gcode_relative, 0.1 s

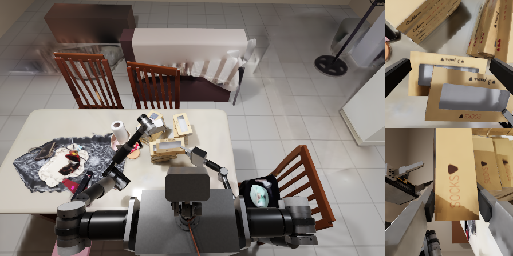R 500 28 138, 53 85 -1, -2 1 -100, 35. L 571 184 212, 32 -11 -94, 27 -94 20, 82. Camera -132 4 1282, 57 -3 -82, -2 -100 2

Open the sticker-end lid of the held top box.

T1 G91 G1 X-1.0 Y-5.9 Z6.5 A1.3 B2.2 C0.6 S32.5
T2 G91 G1 X-4.7 Y-5.7 Z6.6 A-5.5 B-3.3 C-6.0 S76.5
